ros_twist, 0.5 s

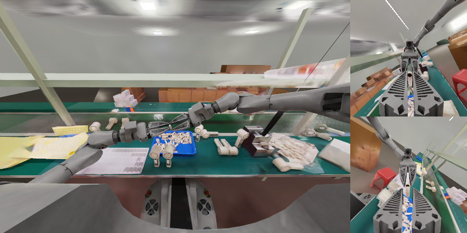R 229 39 266, -1 89 -46, 84 26 48, 32. L 211 67 279, 28 -96 4, -84 -27 -47, 16. Base. Camera -238 27 601, 87 0 -50, 0 -100 0

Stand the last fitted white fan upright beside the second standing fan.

right_twist: {linear: {x: -0.004, y: -0.036, z: 0.004}, angular: {x: -0.02, y: -0.01, z: 0.01}}
right_gripper: {position: 0.036}
left_twist: {linear: {x: 0.000, y: 0.000, z: 0.000}, angular: {x: 0.00, y: 0.00, z: 0.00}}
left_gripper: {position: 0.000}
cmd_vel: {linear: {x: 0.000, y: 0.000}, angular: {z: 0.000}}
